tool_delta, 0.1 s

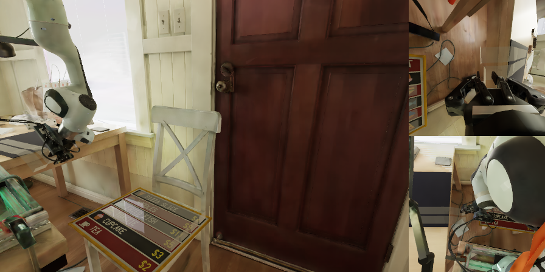R -659 347 832, -66 73 18, -66 -67 33, 40. Camera 325, 0 29 96, 100 1 0

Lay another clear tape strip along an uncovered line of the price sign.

R495495505502498500460
